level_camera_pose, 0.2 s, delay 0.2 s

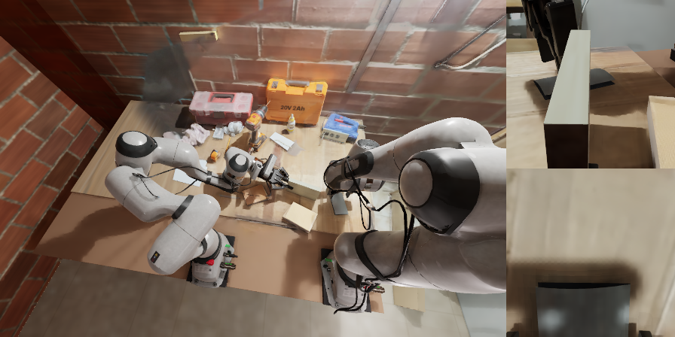R 349 897 357, -1 99 -14, 100 2 5, 76. L 127 878 412, 86 33 -38, -40 0 -92, 20. Camera 929, -6 86 51, 100 7 0
R587724339499599486600502505076 L532719353586533462460500408020

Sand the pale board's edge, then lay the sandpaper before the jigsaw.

R588729338499599486600502505076 L531721353586534462459500409000
